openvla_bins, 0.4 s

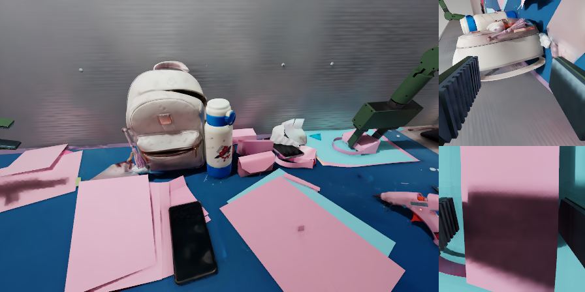R 492 -19 653, -2 65 76, 99 -9 11, 72. L -455 -25 407, 91 13 40, -36 74 57, 53. Base. Head 0 34. Camera 394, 0 -82 -57

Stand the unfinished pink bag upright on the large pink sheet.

132 104 107 126 130 129 211 128 128 128 128 128 128 155 128 128 128 128 128
